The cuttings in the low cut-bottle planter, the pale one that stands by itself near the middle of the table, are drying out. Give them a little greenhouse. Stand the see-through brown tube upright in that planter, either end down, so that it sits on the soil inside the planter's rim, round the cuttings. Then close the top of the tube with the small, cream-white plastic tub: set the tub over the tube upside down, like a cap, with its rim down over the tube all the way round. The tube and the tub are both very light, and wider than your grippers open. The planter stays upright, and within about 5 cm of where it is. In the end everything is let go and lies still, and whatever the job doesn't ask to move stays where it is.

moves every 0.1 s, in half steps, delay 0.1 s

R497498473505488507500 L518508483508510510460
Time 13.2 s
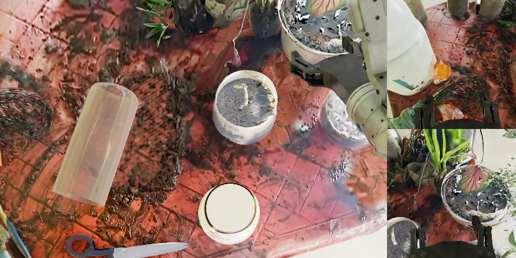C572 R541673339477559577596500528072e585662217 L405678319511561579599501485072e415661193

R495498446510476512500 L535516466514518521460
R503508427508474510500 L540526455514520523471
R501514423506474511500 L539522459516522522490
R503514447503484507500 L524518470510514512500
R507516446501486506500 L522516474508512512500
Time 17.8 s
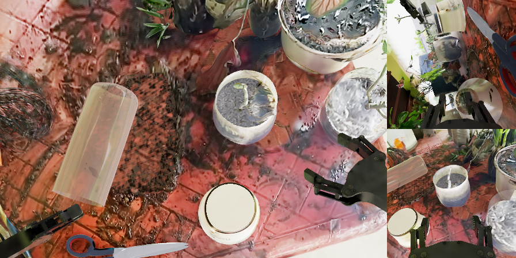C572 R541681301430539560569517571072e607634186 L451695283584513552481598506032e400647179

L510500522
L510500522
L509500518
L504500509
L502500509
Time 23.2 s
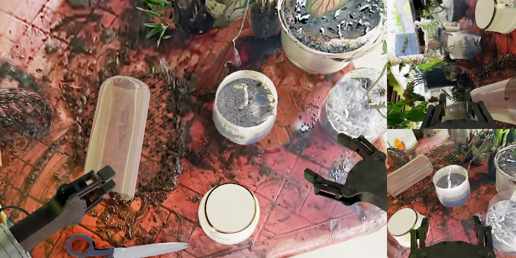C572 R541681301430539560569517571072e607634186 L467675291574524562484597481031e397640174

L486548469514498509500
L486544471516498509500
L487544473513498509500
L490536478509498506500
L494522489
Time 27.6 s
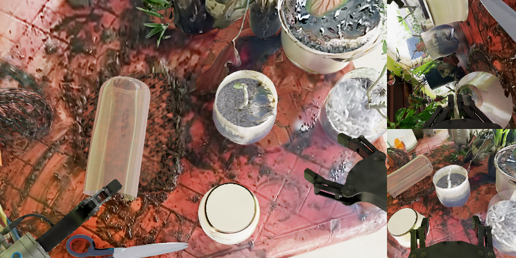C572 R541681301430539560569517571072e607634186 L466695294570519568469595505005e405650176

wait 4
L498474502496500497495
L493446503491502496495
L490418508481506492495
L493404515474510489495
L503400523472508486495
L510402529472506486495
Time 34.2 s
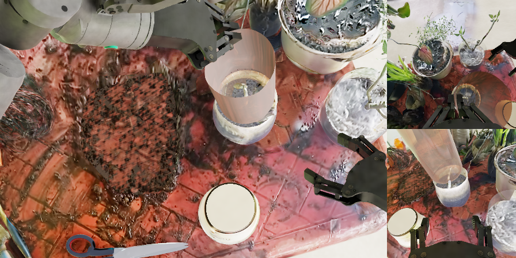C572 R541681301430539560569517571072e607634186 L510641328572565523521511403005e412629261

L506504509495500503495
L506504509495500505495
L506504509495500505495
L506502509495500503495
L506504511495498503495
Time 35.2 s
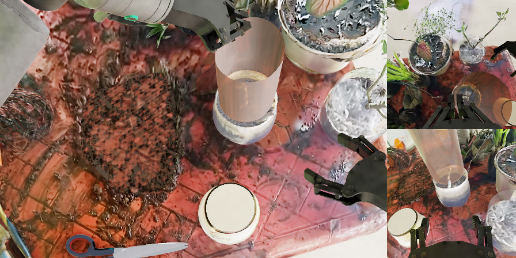C572 R541681301430539560569517571072e607634186 L513643333568571517520504402005e417620268

L505504507
L505502507498500502495
L504506509495500503495e504478509
L504506509e504476509
L502508509
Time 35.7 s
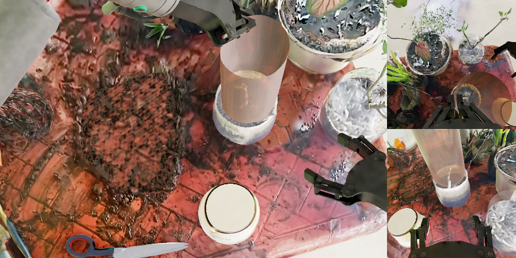C572 R541681301430539560569517571072e607634186 L515644335567573514520501402005e419618270

L503510507500500502495
L503510505498500502495
L502510502
L502512502
L500514502
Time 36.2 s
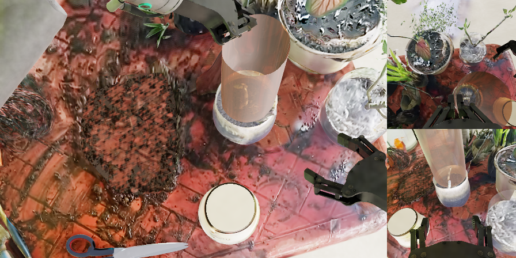C572 R541681301430539560569517571072e607634186 L515646336566574514520500402005e420616271

L500510500
L500504500e496492501
Le496490501
hold
hold
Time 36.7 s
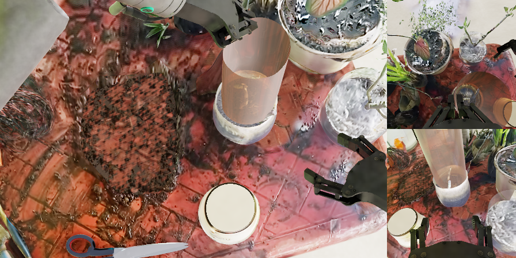C572 R541681301430539560569517571072e607634186 L516648336566574513520500402005e420616270

hold
L498500502500498502523
L498500502500498500523
L500500500500500500518
hold
hold
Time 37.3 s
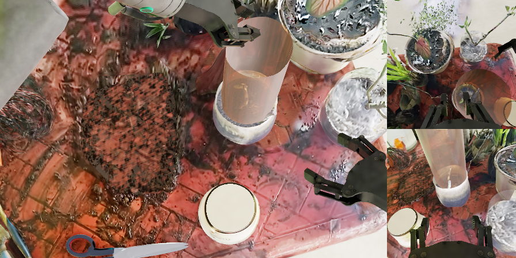C572 R541681301430539560569517571072e607634186 L515648336565574514521500402026e420616270

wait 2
R486514477503490496500 L500486500
R471526453506480493500 L500472500
R463536441504476493500 L502464500
R477524463501486496500 L502476502
R479522461503486496500 L491474502501500496500
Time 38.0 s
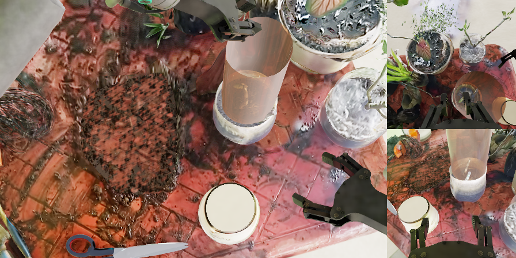C572 R536685293425540552560511579072e609632186 L515643336565575514521500402027e420613271

R472526449507480493500 L481468502500498492500
R466532438506478493500 L474462505500496492500
R476520458503486495500 L483474503499498494500e481484494
R477520465503488495500 L464496507497496487540e467500483
R471522461506484493500 L438514514493494482540
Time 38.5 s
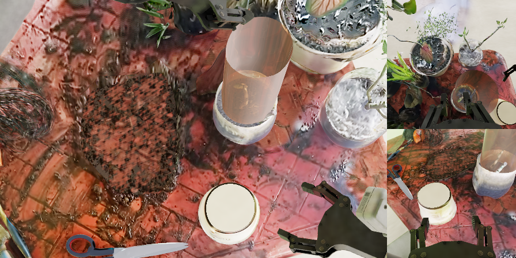C572 R530691282420542543548504587072e610630185 L511637336570570513521497402033e416612270

R471522461505484495500 L436520515493492484533
R486510481502492498500 L446518515493492482514
R496502497 L452518513493494482505
L454520513493494486500
L465514511494496489500
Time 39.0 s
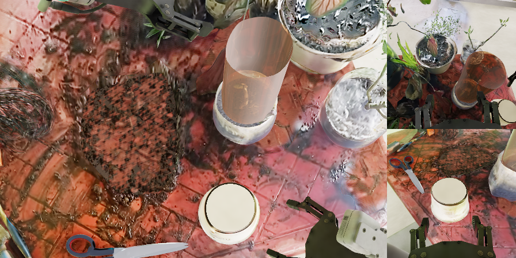C572 R526695276418543537541500591072e611630186 L498641339579560513525488404071e407617263

L478508508497496493500
L480508506497496495500
L482506507497498493500
L482508509497498495500
L484506507497498495500
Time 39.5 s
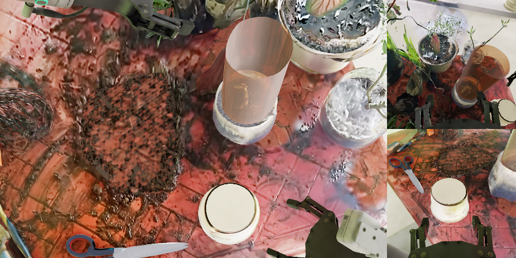C572 R526694276418543537541500591072e611630186 L493643341582556513526483405071e405619261

L487506505
L485506505499496496500
L485506505e489494494
L487504503499498496500e491490496
L491504504
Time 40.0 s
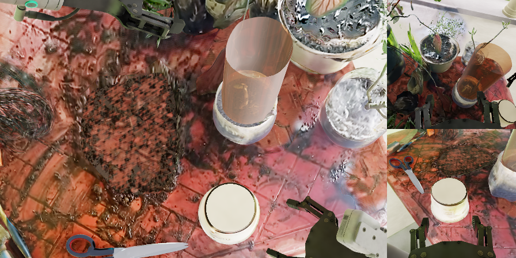C572 R526694276418543537541500591072e611630186 L490645342584552514527480406071e404620260

L495502503
hold
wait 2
R480510508
R462518515
R460516516
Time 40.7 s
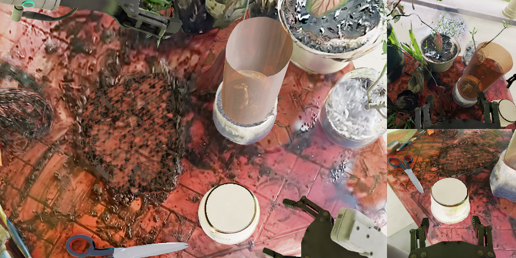C572 R523696277418544537541500591072e610632187 L489645342584552514528480406071e403619260

R475510513
R480508510
R482508511
R482506511
R486506509
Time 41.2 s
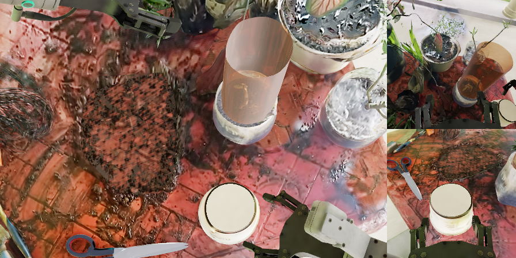C572 R517699280418544537541500591072e607638190 L489645342584552514528480406071e403619260

R486506507
R489506506
R488504508
R488504508
R493502505
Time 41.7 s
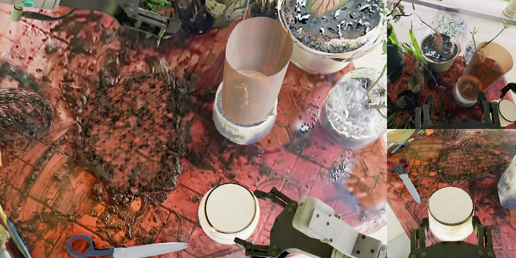C572 R514701281418544537541500591072e606641192 L489645342584552514528480406071e403619260

hold
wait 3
R498500502
R496502501
R496502501502500500495
R498500502502500500495
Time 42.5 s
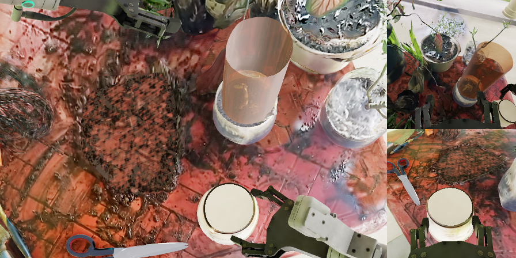C572 R513701282418543537541500591072e605642192 L489645342584552514528480406071e403619260

R500498500500500500495
R500500500500500500495
R500500500500500500495
R500500500500500500495
R500500500500500500495
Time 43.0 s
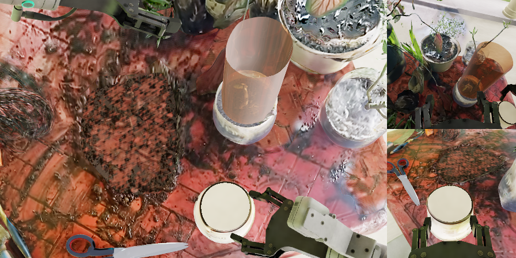C572 R513701282418543537541499591065e605642192 L489645342584552514528480406071e403619260

R500500500500500500495
R500500500500500500495
R500500500500500500508
hold
hold
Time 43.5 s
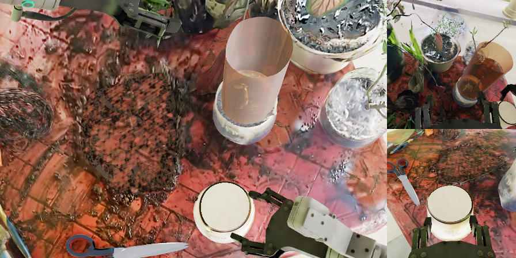C572 R513701282418543537541499591064e605642192 L489645342584552514528480406071e403619260

hold
R500500500500500500514
R500500500500500500508
R500500500500500500506
hold
hold
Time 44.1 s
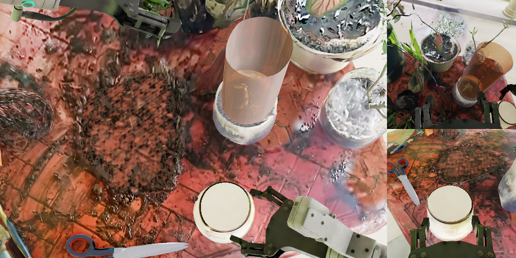C572 R513701282418543537541499591071e604642192 L489645342584552514528480406071e403619260

hold
R498500502
R493498503
R489498504
R489498504
R493498503
hold
R498500502500500500495
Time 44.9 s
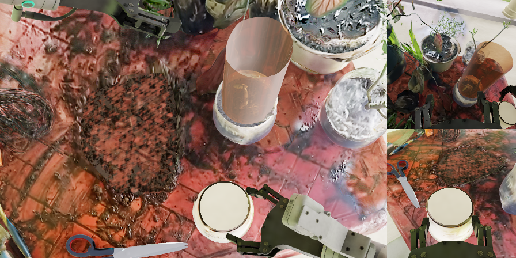C572 R511701282418543537541499591071e604643193 L489645342584552514528480406071e403619260

R498500500500500500495
hold
hold
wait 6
R500500500500500500495
R500500500500500500495
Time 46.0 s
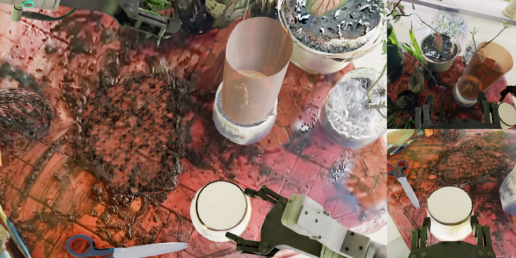C572 R511701282418543537541499591066e604643193 L489645342584552514528480406071e403619260

R500500500500500500495
R500500500500500500495
R500500500500500500495
R500500500500500500495
R500500500500500500495
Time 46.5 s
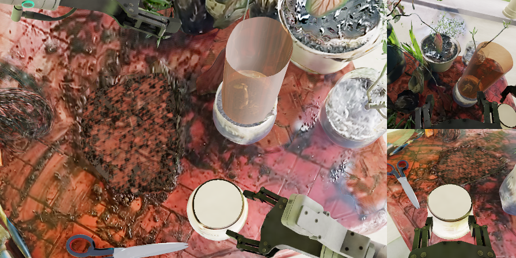C572 R511701282418543537541499591059e604643193 L489645342584552514528480406071e403619260

R500500500500500500495
R500500500500500500495
R500500500500500500508
hold
hold
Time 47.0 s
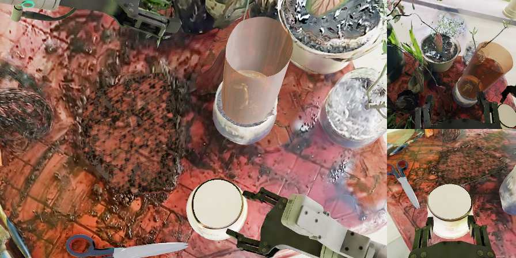C572 R511701282418543537541499591057e604643193 L489645342584552514528480406071e403619260

hold
R500500500500500500514 L502524482504506503491
R500500500500500500514 L503550464505514505491
R500500500500500500510 L504566452505516507482
L502544468503510505482
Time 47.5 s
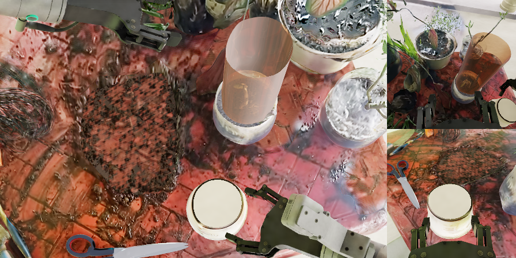C572 R511701282418543537541499591069e604643193 L489649339584553511524483404064e402620258

L501540465503512505482
L501550455505518507485
L501560447504520509490
L501540464503514505500
L501538464503514505500
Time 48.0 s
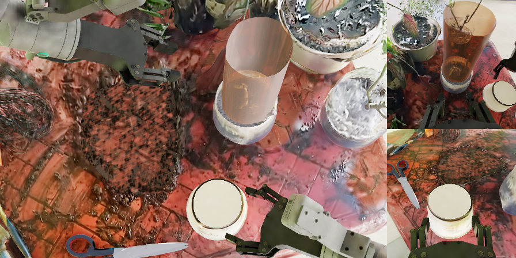C572 R511701282418543537541499591071e604643193 L490662328581558502510490401036e400623255

L499548455507518507500e487494491
L501556445507520507500e487494491
L497538463503514507500
L499536463503514507500
L499546453505520507500
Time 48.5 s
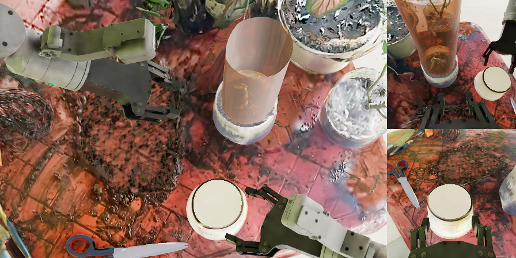C572 R511701282418543537541499591071e604643193 L490673318578563494496495400036e398623253

L501556443505522507500
L500538461503514505500
L502536462503514507500e496492499
L501546453504518509500e498490502
L501554445504522509500
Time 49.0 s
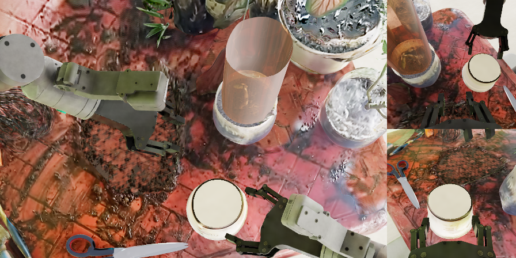C572 R511701282418543537541499591071e604643193 L490684307572568485481499402036e397623252

L499534463503514505500
L502530468501512504500
L504534468503514507500
L507534465501514506500
L508526471501512504500e504490509
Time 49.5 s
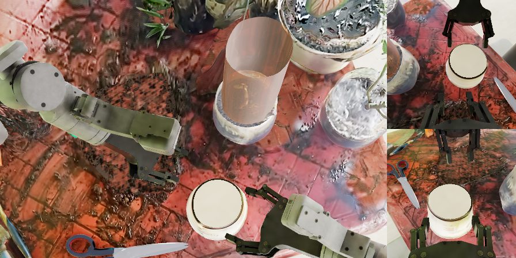C572 R511701282418543537541499591071e604643193 L490693298565572478468501405036e397624252

L504520478501508504500e504486511
L505516485501506504500
L506514489502506502500
L506512489500506502500
L506512489500504502500
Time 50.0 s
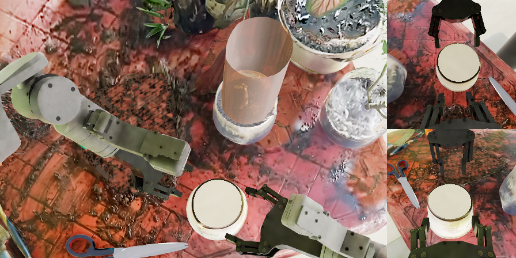C572 R511701282418543537541499591071e604643193 L491697294562575475461501408036e398622254

L504514491500504502500
L504514489500506502500e506490509
L504510493e504488511
L500504498
hold
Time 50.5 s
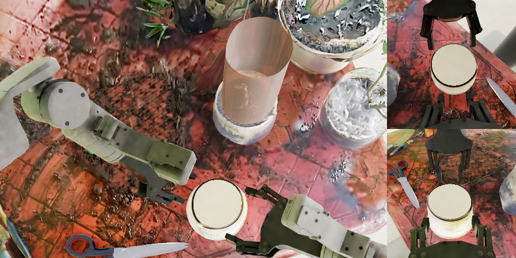C572 R511701282418543537541499591071e604643193 L492700292560575473458500409036e400622255

hold
hold
L507502497
L509506494
L512506490
L510506490
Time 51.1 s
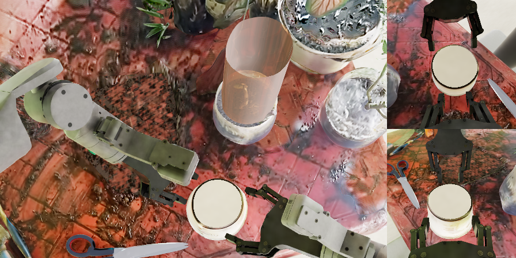C572 R511701282418543537541499591071e604643193 L493700292560575473458501409036e400622256

L512504490
L512504490
L509502494
L509502494
L511502494
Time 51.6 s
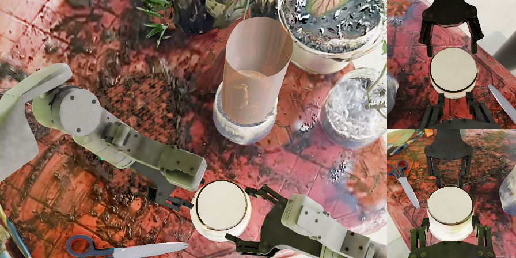C572 R511701282418543537541499591071e604643193 L495701290560575473458500409036e401622256

L507502493e501492504
L505502495e501492504
L502500498
hold
hold
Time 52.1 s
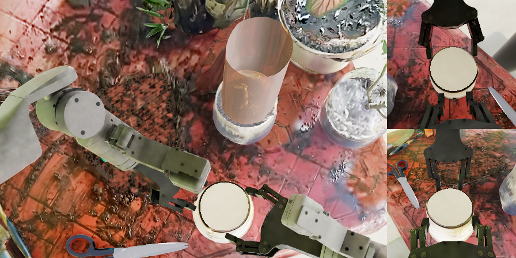C572 R511701282418543538541499591071e604643193 L496701289560576473458500409036e401622257

L500500500
hold
R500500500500500500495
R500500500500500500495
R500500500500500500495
R500500500500500500508
hold
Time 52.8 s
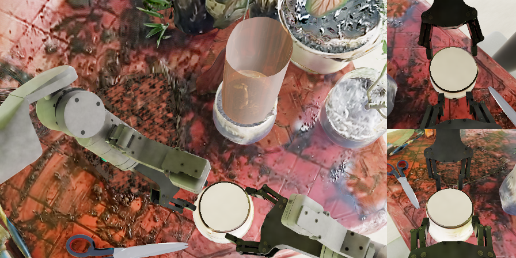C572 R511701282418543537541499591071e604643193 L496701289560575473458500409036e401622257

hold
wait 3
L496500501
L493500503
L495500503
L495500503
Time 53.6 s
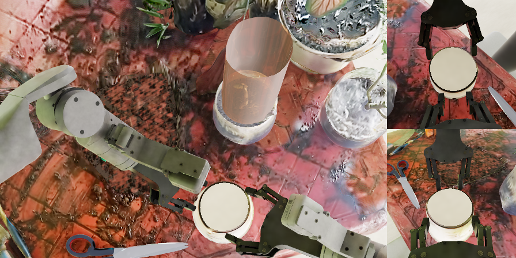C572 R511701282418543537541499591071e604643193 L496701289560575472458500409036e401622257

L496500501
L496500501
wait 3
R500500500500500500514
hold
hold
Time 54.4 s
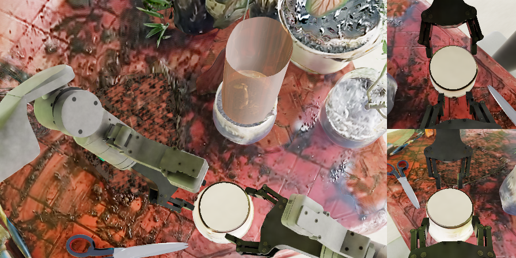C572 R511701282418543537541499591071e604643193 L496701290560575473458500409036e401621257

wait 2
R500500500500500500495
R500500500500500500495
R500500500500500500495
R500500500500500500508
hold
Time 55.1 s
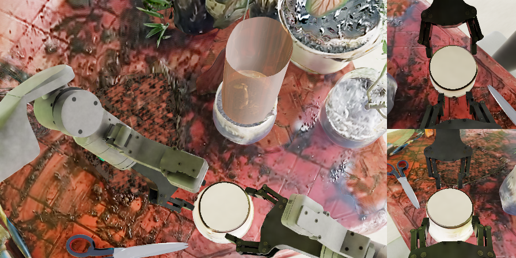C572 R511701282418543537541499591071e604643193 L496701290560575473458500409036e401621257

hold
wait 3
R500500500500500500514
hold
hold
hold
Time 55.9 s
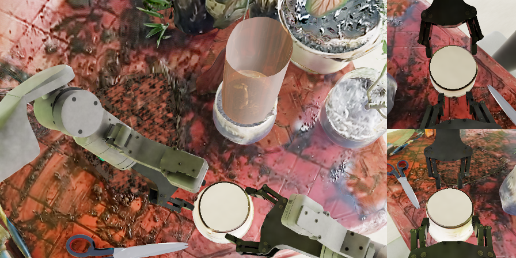C572 R511701282418543537541499591071e604643193 L496701290560575473458500409036e401621257

hold
R502502500
R504504499
R504502499 L502500498
L507500497
R502500500500500500495 L506500499
R502500502500500500495 L504500499
R502500502500500500495
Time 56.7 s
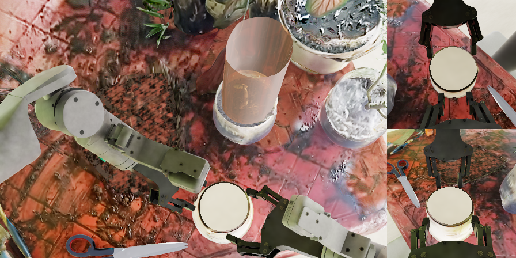C572 R511701282418543537541500591070e604643193 L496701289560576473458500409036e401621257

R502500502500500500495
R502500502502500500495
R500500500502500500508
hold
hold
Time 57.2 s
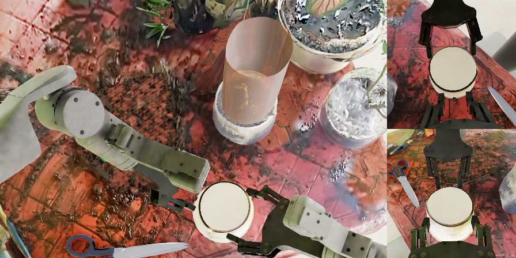C572 R511701282418543538541499591070e604643193 L496701289560576473458500409036e401621257

hold
L489494504
L480488510
L483490511
R500496500 L485488511
R500494500 L484484507
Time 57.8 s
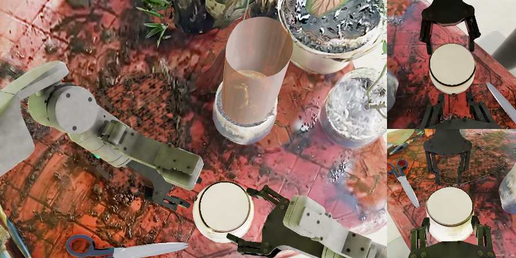C572 R511701282418543538541499591070e604643193 L494700290560575472458500409036e400620256

R500492500 L486482509
R502494500 L488484508
R502494500 L490486508
R502494500 L491488506
R500494500 L491488506e493480503
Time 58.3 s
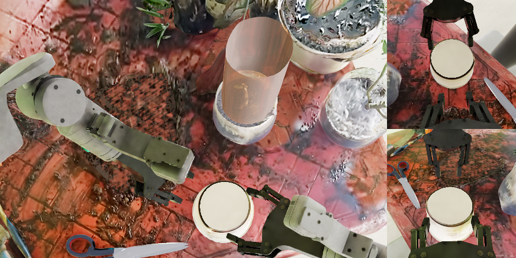C572 R511700282418543538541499591070e604643192 L491697292560576473458500409036e398619256

R500496500 L491488506e493478503
L491496504
L494500501
hold
hold
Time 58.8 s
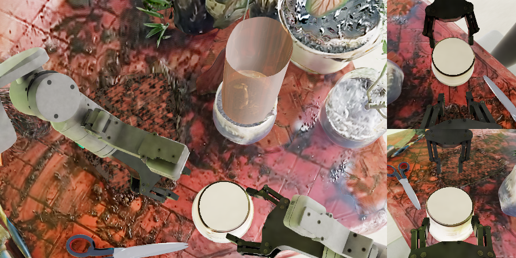C572 R511699282418543538541499591070e605642192 L490695292560575473458500409036e397616256

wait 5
R502474500499496506500 L494468519503496484536
R502448498500490512500 L490436537506492471536
R507422504503484517500 L486430550505488466525
R509406504502480521500 L490434547505490464507
R512396513503480523500 L492438547505490464500
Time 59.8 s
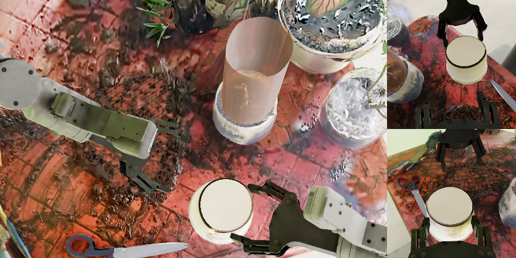C572 R512687281411534529533505594070e608640195 L489683299575562478464511408071e394616252

R511394518503480523500 L495436546505492464500
R512396523506480522500 L495438544504494468500
R515398528506482522500 L494442540504496472500
R514414529503486515500 L497468524503498484500
R512428529504490511500 L500492510
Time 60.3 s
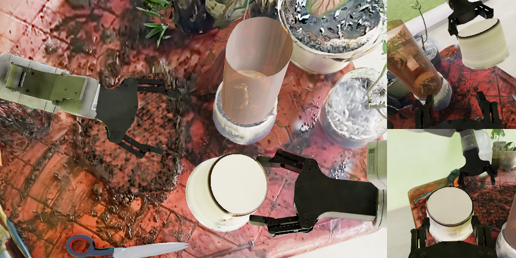C572 R514660285402513512514509599070e612639204 L487667309591539484473524407071e393618250

R509434526504492511500
R510436529502494509500 Le499486506
R512434531503494507500e519484545 Le499484506
R512436531505494505500e521480545
R512444533
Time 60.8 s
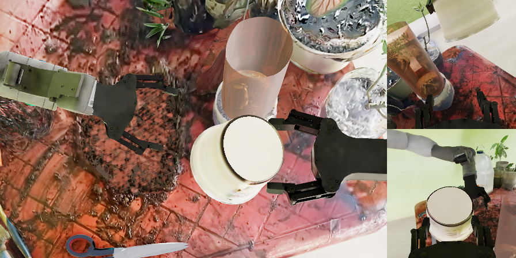C572 R517642291400504505506508600070e615639214 L487667309591538484473525407071e393617251

R513442537
R514440540504500501500
R515444546507504497500
R516448552506508493500e518468540 Le499484506
R515450554506508493500e521464539 Le499482506
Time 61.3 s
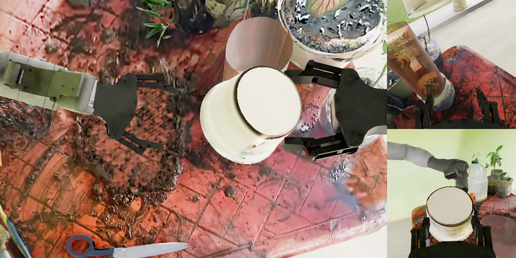C572 R521628301400504506506506600070e618635224 L488667310591538484474525407071e393616251

R515468558504510489500
R515482558504514489500
R514486550504512491500
R512490541502508492500
R507494526501506494500
